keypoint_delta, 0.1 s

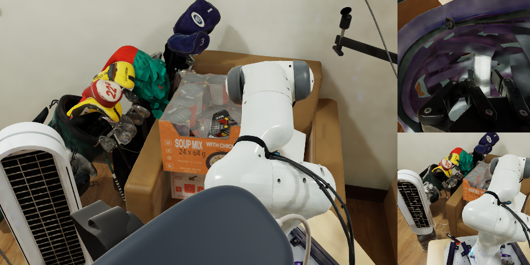R 268 1222 875, 11 99 -9, -97 8 -23, 38. Camera 1045, 0 66 75, 100 0 0

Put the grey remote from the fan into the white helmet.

R501500501507499501494500498
